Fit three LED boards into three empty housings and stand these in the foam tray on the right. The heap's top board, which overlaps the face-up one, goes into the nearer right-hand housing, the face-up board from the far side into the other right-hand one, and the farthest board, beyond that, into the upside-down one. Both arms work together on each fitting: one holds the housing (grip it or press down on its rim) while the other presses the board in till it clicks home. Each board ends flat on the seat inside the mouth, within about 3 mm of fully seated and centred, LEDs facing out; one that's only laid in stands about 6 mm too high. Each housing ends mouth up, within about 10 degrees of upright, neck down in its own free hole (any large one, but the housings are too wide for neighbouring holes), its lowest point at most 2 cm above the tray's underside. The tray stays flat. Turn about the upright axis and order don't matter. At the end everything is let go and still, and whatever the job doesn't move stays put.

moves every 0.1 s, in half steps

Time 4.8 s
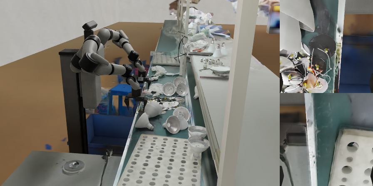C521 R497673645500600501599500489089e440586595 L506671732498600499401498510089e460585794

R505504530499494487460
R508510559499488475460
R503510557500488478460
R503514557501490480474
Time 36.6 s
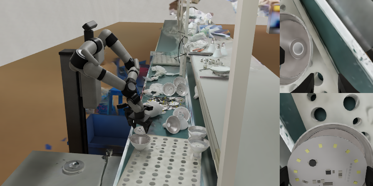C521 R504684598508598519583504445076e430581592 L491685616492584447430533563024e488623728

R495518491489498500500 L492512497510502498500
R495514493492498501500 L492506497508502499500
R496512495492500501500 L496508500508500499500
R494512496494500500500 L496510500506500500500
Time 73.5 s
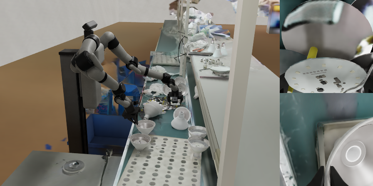C521 R499692634537593508590467473006e435584595 L573717773508598519401506513076e488627755

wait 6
L500498500
hold
L501494502
L501492502
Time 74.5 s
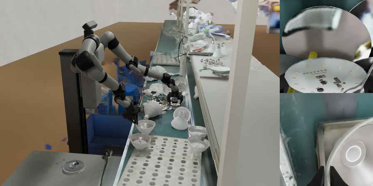C521 R499692634537593508590467473006e435584595 L573717771508598518401505514076e488626756

L500490504
L499486509
L500486511
L500486511
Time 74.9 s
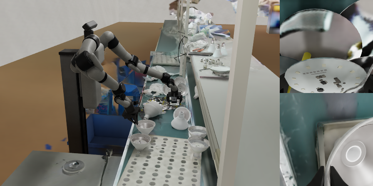C521 R499692634537593508590467473006e435584595 L571717771506598518401504514076e488624759

L496486506
L492484507
L494474511
L494466513
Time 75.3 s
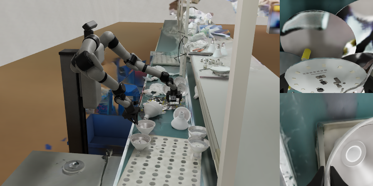C521 R499692634537593508590467473006e435584595 L570713770508598518401506514076e485623765

L494466511
L495466510
L495466510
L492468507
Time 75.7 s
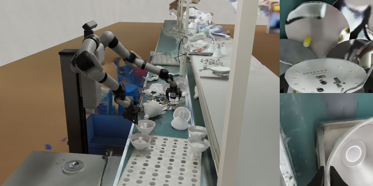C521 R499692634537593508590467473006e435584595 L570707770508598518401506514076e483620771

L494466507
L494464507
L494464507
L492464507
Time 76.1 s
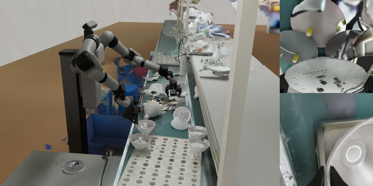C521 R499692634537593508590467473006e435584595 L569700770508598518401506514076e481617775

L494478507
L495492508
L494502507
L493502505
L493502505
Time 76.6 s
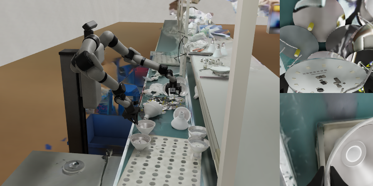C521 R499692634537593508590467473006e435584595 L569698770509598518401506514076e481615776

L493502505
L497500503
hold
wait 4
R500506500 L490494474500504500500
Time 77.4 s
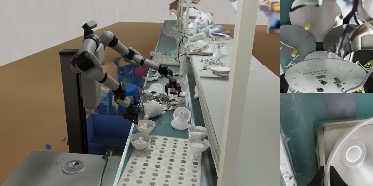C521 R499692634537593508590467473006e435584595 L568698770508598519401505514076e480615777

R499514498501500502494 L477488447500508500500
R499518498 L475484430500510500500
R500512496 L485488456500506500500
R501510502501500502494 L486488463500506500500
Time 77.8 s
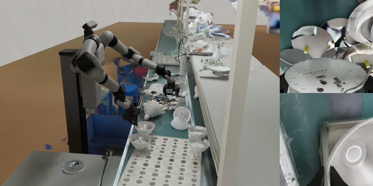C521 R498694634535593508591468473006e436586595 L563696759508598518402505519076e479614778

R502514499501500504494 L479488452502506499500
R501518497 L473488431500510500500
R499512498 L485490450500508500500
R498506501501500502514 L488488458502506499500
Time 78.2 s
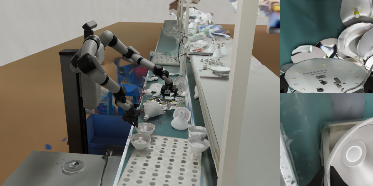C521 R498696634534594508591469473007e437587595 L558694749508598518403504523076e479613778

R500502500500500500514 L484486446501508497500
R500502500500500500512 L477486430501512497500
L488490453501508497500
L490488452501508497500
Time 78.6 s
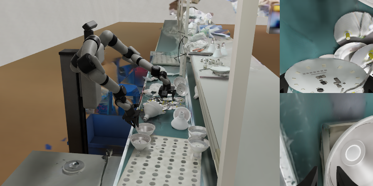C521 R498696634534594508591469473019e437587595 L554693738509598518404503528076e479613777

L485486444501508497500
L476486428500510500500
L488488447499508498500e512490482
R495484498 L490488452501508497500e514488482
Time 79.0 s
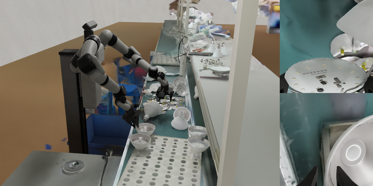C521 R498696634534594508591469473019e436587595 L549691728509598519406502533076e481612774

R488466496 L488486442500508496500
R486456497 L482486425499510498500
R487472488 L485490444499510498500
R483476496503502501500 L489488449500508496500
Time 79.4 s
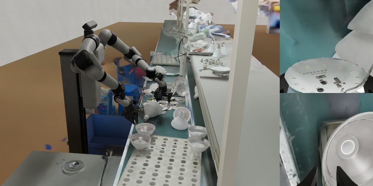C521 R497690634535593509591469473019e433582595 L545689717510598518408502538076e484612770

R474472504507502502500 L485490444501508497500
R470468505509502501500 L478490425500512500500e522488462
R480478497 L487490445499510498500e518482469
R481490501506502500506 L492486447499508496500
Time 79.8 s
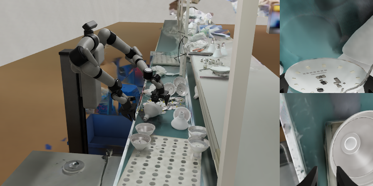C521 R493685635535593513591470471020e427578595 L540688706510598518410501544076e487611765

R481496507508502499506 L490490442500506496500
R476498509510504498500 L477494423499510498500
R484498504506504500500 L484492442499508498500
R481500505507504502500 L489490449499508496500e514484465
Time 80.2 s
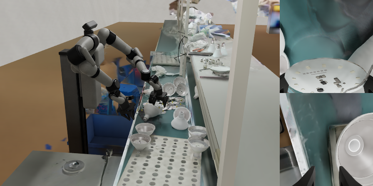C521 R491685636537591517590470469024e425577595 L536688695511598518412501547076e489611758

R481500507509504501500 L485492446501508497500e516482457
R478500509509504501500 L479490424499512498500
R482500505 L488488440499508496500
R483502506506502500500 L484494446499508498500
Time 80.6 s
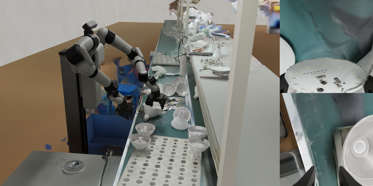C521 R489684638537590521589471466024e423576595 L532686684512598518415501552076e491609750

R483504506508502499500 L483496444501508497500
R478508504506504500500 L476494426499510498500e511488440
R485504501 L484492442499508498500e510482453
R485504501504504500500 L489490444499508496500
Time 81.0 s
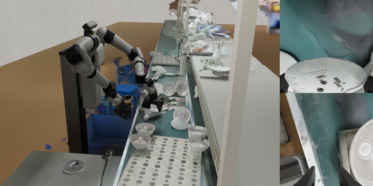C521 R487685639538589524589471464024e422576595 L527686674512598518417500556076e493608741

R486504503506502500500 L487494439499508496500
R482508505507504502500 L473498425499512498500
R487508499 L480496441497510499500
R487506501 L482498447499508498500e499488453
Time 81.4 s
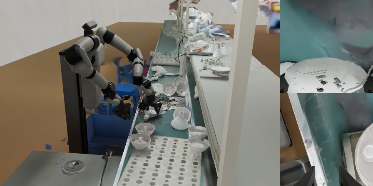C521 R485686640539588527588473462024e422576595 L523686663514597518421500561076e493608732

R487506501504502500500 L480502441502508499500e497486441
R485506501506502500500 L474496420499512498500
R489504498 L481490434495510498500
R487504499 L480496443497508499500
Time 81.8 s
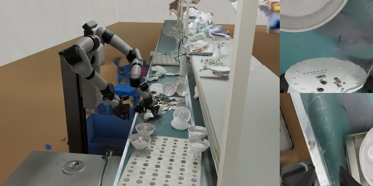C521 R484686640539587529588473461024e421576595 L520685652515597518423500564076e492607722

R489504500502502499500 L480502441500508500500
R488504502 L469502426498512501500
R489504500 L472496438498512501500e485490450
R491504499503502501500 L480498454500510500500e487486456
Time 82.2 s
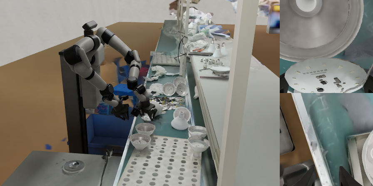C521 R483687641540587530588474460024e421576595 L515686642514597518426498568076e489607713

R493502498 L489500459499508498500
R492502497 L490498459497506497500
R492502497 L484498459497508499500
R493502498 L487502466497506499500
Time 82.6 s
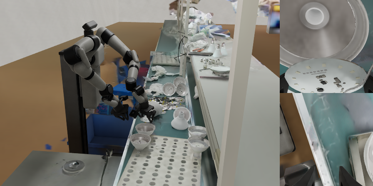C521 R482687641539587530588474460024e421576595 L513686637515597518428498570076e487606707

R496502500 L492502473
L494500479497504499500
L495498481497506499500
L497500482e494492485
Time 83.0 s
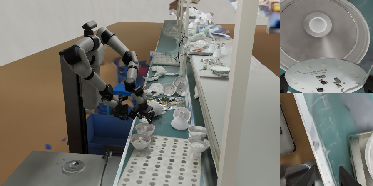C521 R482687641539587530588474459024e421576595 L512687634515597517429498570076e486606705

L497500482e492492484
L495498482
R498500501 L497496480
L499498485
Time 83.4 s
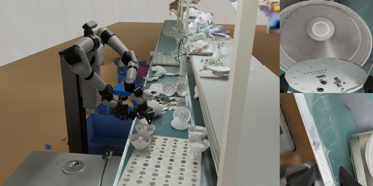C521 R482687641539587530588474459024e421576595 L511687632516597517429499571076e485605703

L498498490
L499500492
L500500494
L499500492
L500500494
L500500494
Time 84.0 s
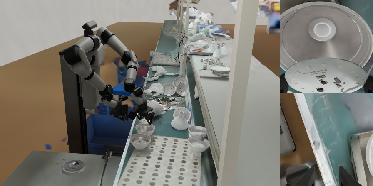C521 R482687641539587530588474459024e421576595 L511686632516597517430499571076e485605702

L499500496
hold
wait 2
L500518494
L500538489497502499500
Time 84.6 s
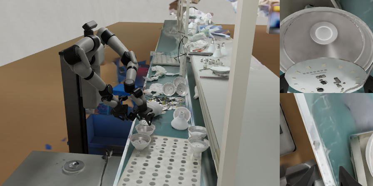C521 R482687641539587530588474459024e421576595 L511689630516597516430500572076e484607702

L498542490
L498536494
L499528496
L499528496
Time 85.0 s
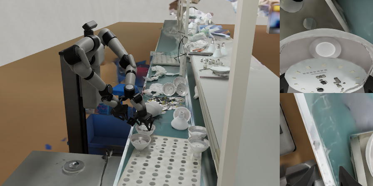C521 R482687641539587530588474459024e421576595 L511696630516597515431500572076e482611700

L499518498500500500514
L499506498500500500507e500512504
Le502508506
hold
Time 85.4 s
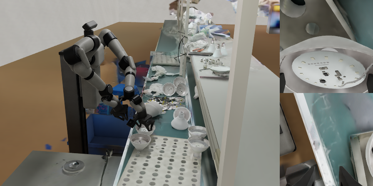C521 R482687641539587530588474459024e421576595 L511698628518597514431502573083e481613699

L500500504
L500500504
L500500504
L501484502500500500489
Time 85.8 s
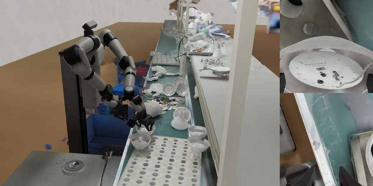C521 R482687641539587530588474459024e421576595 L510698629517597515431501573081e481613700

L503470501500500500489
R519506493 L504476500494492511483
R537510486 L503492503485484523489
R549514481 L504506509485482527482
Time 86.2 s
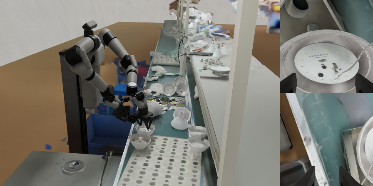C521 R486688637540587528587473459024e423577595 L510693628506599509427498568057e484613703

R545514493 L504508509486484529489
R544516492 L498504501483484528482
R545516489 L496504500481484529489
R538520498 L496506500481484529482
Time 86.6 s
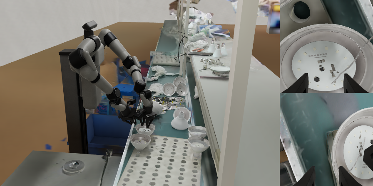C521 R495691634540587528587473459024e428581594 L510693629485599497421490560033e486615708

R528526506 L499506503485484527489
R515520511 L498506501489490517494
R511516511 L496504500491492516489
R511518511 L495502498489490517489
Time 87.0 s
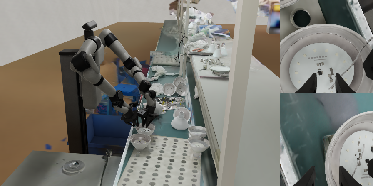C521 R498695635540587529587474459024e431585594 L510693628472595487418484555016e487618712

R510518509 L498502501489490517494
R508514510 L497506503492492514500
R508508503 L496504500490490519488
R507502502 L494500496485486527488
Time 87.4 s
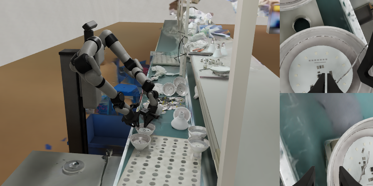C521 R499697636539587530588474459024e433587594 L510693627462590477417478551001e488621714

R504500500500502500475 L498508501490490519500
R504500500500502500475 L497518508498496507500
R504500500500502500489 L494514502
R504500500500500500494 L497510499
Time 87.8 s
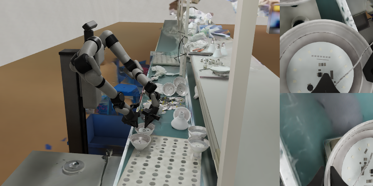C521 R499697636539587530587475459006e433587594 L510695629458587474417474549000e487622715

R504500500500500500494 L497512499
R503500501500500500494 L497510497
L499506496
hold
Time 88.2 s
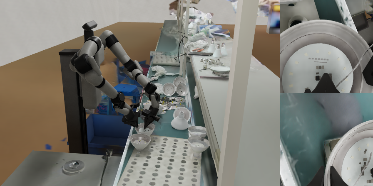C521 R499697636539587529587475459006e433587594 L510696629457586474417474549000e487623715

hold
hold
hold
hold
hold
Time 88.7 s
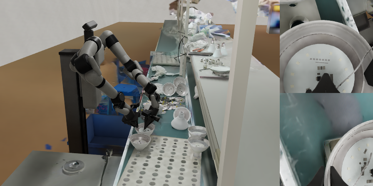C521 R499697636539587530587475459006e433587594 L510696628458587474417474549000e487623714

hold
L500506500503500497500
L500512500504500494500
L497510499
L497506499
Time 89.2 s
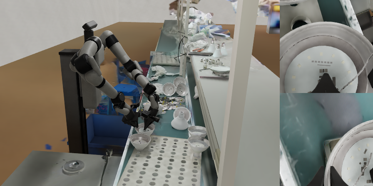C521 R499697636539587530587475459006e433588594 L510698628460588475416476549000e487623713

L501506502
L501506502
L501506502
L498506501
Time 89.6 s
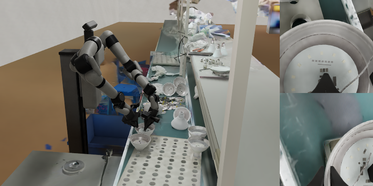C521 R499697636539587530587475459006e433588594 L510699628460588475416476549000e486623713

L500506500
L501510502
L501512502
L499510503
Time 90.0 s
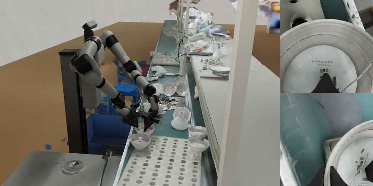C521 R499697636539587530587475459006e434588594 L510700628460588475416476549000e486623712

L499506503
L499504503
L499504503
L499506503
L499506503
L499504503
L499504503
L499504503
L499504503
L499504503
L499504503
L499504503
R500500500500500500517 L499488503
R500500500500500500517 L499474503
R499500498500500500514 L499448503
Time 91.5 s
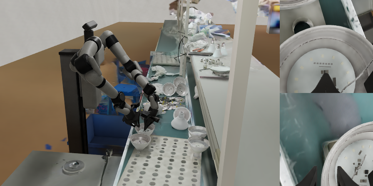C521 R500697637540587530587474459021e434587594 L510696627461588474416477549000e487623714

R495502498 L500436506
R488488492 L520442524
R482474486 L534452538502502499500
R480466486 L545464549
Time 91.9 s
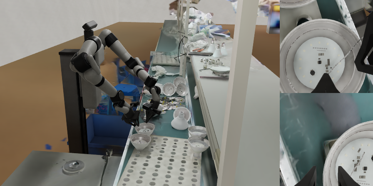C521 R498694636540587530587474459022e431585594 L514686631462589475416478550000e490618718

R462462491 L542480548510506492500
R445458502 L532488539516516481500
R456472502 L519492521513516484500
R487486494 L519492523513516484500
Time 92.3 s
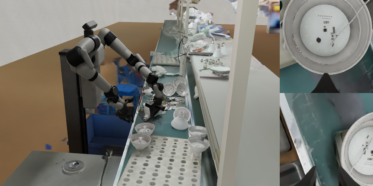C521 R490688635539587530587475458022e424578595 L520684638469594485418482555000e492613721

R499496498 L527496532517518478500
L535496540520522473500e506454498
L539496541520522473500e506454498
L544494541520518473500
